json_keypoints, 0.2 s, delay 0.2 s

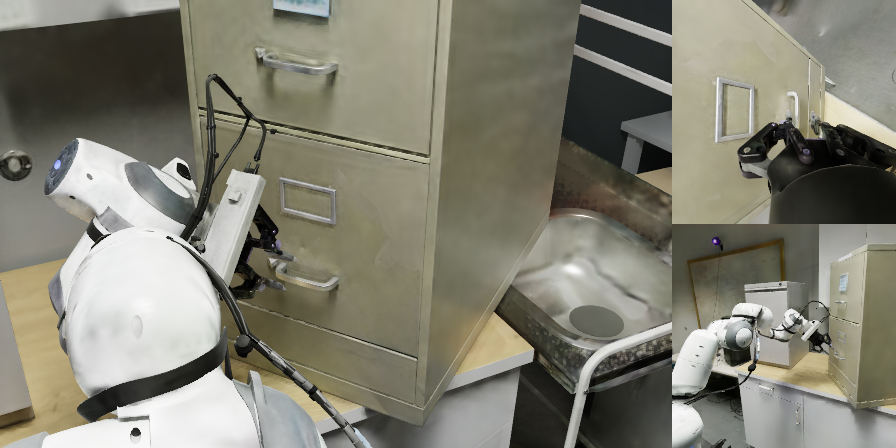R 740 -273 250, 16 -74 -66, -47 53 -71, 30. Camera -131 -15 838, 81 -32 -49, -37 -93 0
{"arm": {"points": [721.3, -184.5, 328.8, 751.9, -286.1, 267.4, 728.5, -259.4, 232.0]}}

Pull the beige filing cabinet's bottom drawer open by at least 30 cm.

{"arm": {"points": [726.9, -204.9, 309.6, 758.3, -306.1, 248.0, 735.2, -279.3, 212.5]}}
